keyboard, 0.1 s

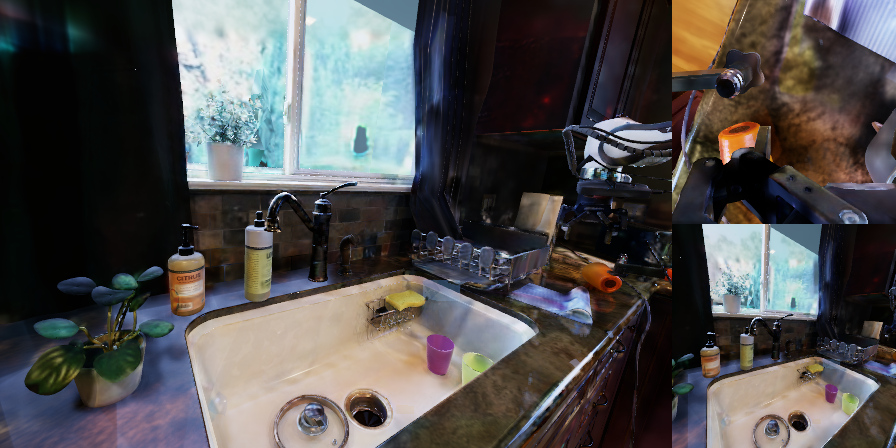R 770 160 788, 6 100 -1, -87 6 49, 88. Camera 324, 1 20 98, 100 -7 0

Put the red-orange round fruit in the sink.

> d12 f5 w6 k1 j1
